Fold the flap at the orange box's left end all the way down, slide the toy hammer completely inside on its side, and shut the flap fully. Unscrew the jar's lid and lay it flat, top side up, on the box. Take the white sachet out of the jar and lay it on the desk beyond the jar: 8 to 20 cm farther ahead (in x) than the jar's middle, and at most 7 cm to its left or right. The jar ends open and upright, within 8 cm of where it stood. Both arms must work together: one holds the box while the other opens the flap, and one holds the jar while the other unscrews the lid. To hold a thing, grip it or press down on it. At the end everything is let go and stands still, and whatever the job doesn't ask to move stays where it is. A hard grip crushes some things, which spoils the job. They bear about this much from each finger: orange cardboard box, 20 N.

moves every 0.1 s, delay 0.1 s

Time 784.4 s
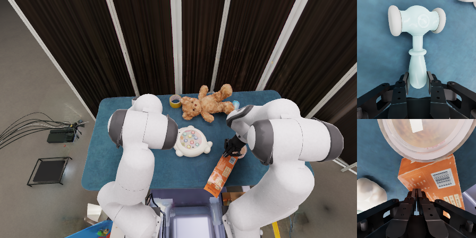C556 R560760358454585473550499413003e570612306 L447768380506592462554465423027e468626322

L529466459494493507490
L532480451494494507490
L534484454495495507490
L534489455496495506490
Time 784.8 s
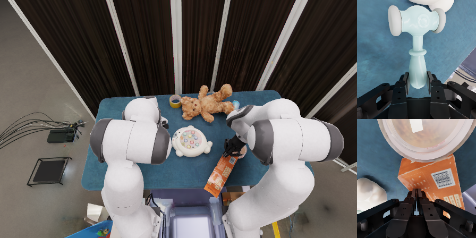C556 R560760358454585473550499413003e570612306 L461754361500588453565464433027e462615306

L536490452496494506490
L537492450495494505490
L536492452495494505490
L537493455496494505490
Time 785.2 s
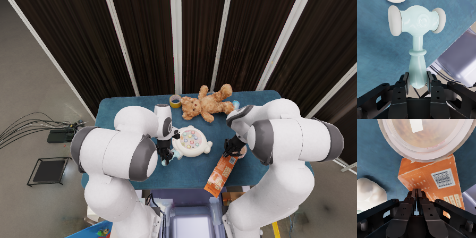C556 R560760358454585473550499413003e570612306 L475751343498585447572465441027e455610297

L538494455496494504490
L541496453496494504490
L543498453496494504490
L545500453496495504490
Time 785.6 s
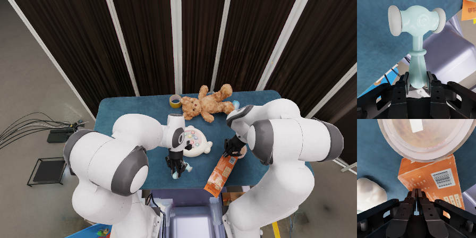C556 R560760358454585473550499413003e570612306 L491749323497581441579466449027e452609291

L544502454496495503490
L544505458497494502490
L546508460498494502490
L544512468498496501490
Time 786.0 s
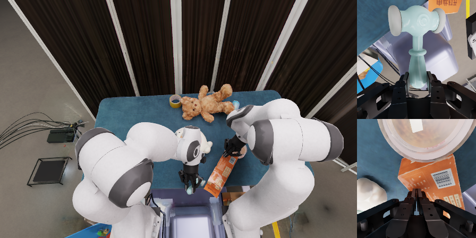C556 R560760358454585473550499413003e570612306 L512750302498577436585468458027e459609289

L542515474
L530513487500498500490
L520508492
L508502498
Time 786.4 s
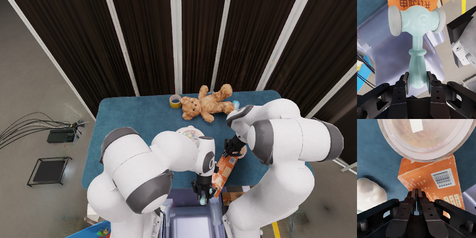C556 R560760358454585473550499413003e570612306 L524755295498576435586469460027e469611288

L503501500
hold
hold
hold
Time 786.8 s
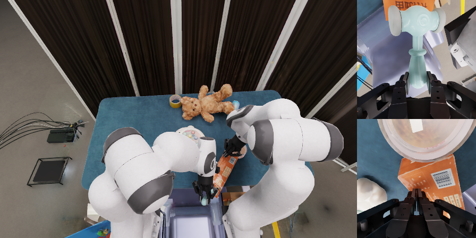C556 R560760358454585473550499413003e570612306 L525755294498576435586468461027e470612288

hold
hold
L503506503501499498490
L506512506503499496490
L507516507504500496490
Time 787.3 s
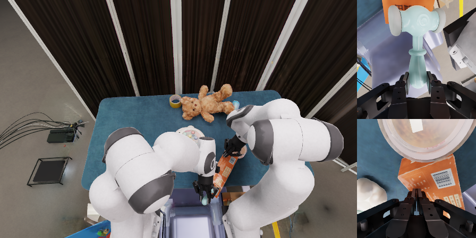C556 R560760358454585473550499413003e570612306 L526757296502578437586467461027e472612289

L507514507504500496490
L509510510504500496490
L510509514505500496490
L513510518507500495490
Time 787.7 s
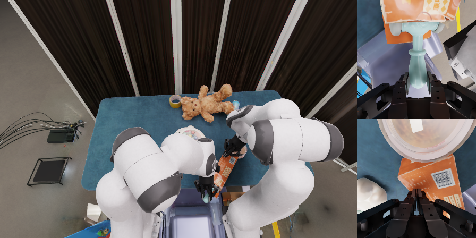C556 R560760358454585473550499413003e570612306 L529762299505581442584465459027e475614289

L515511521509500494490
L514510520509500494490
L513509518509500494490
L511508515508500494490
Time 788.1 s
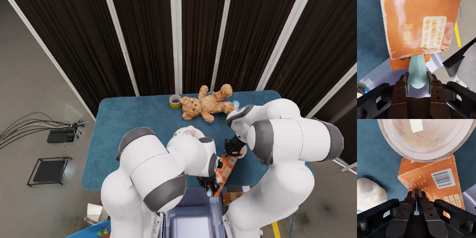C556 R560760358454585473550499413003e570612306 L536766309513588454580463453027e479615290

L508509511507500494490
L504505505504500497490
L501501501
hold
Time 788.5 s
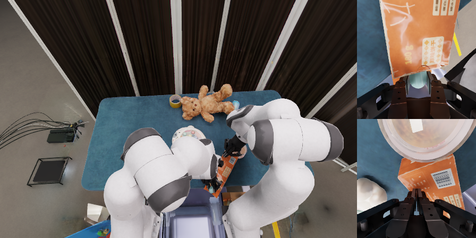C556 R560760358454585473550499413003e570612306 L538769312517590460579463451027e481616290

hold
hold
L500499500500500500514
L500499500500500500512
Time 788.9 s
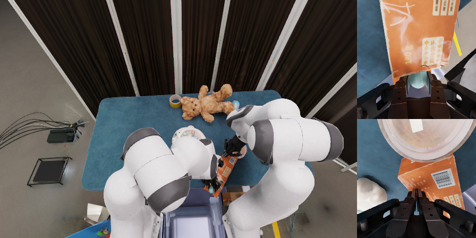C556 R560760358454585473550499413003e570612306 L538769312517590460579463451027e481616290

L499500500500500500512
L499500500500500500505
hold
hold
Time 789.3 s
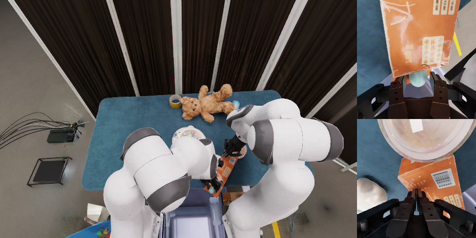C556 R560760358454585473550499413003e570612306 L538768312517590460579463451039e479616290

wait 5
L495497495500501492500
L490493491500502485500
L484492488498498481500
L485494488497496481500
L491497490497496484500
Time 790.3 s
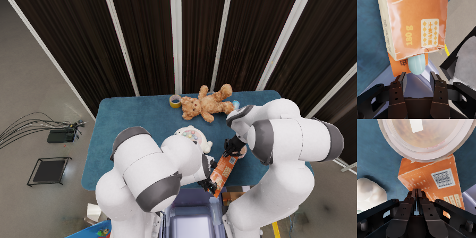C556 R560760358454585473550499413003e570612306 L533765308538582458568444452039e474613290

L492499491497497487500
L497498495498499493472
L499499500500499498472
L505502503503497498475
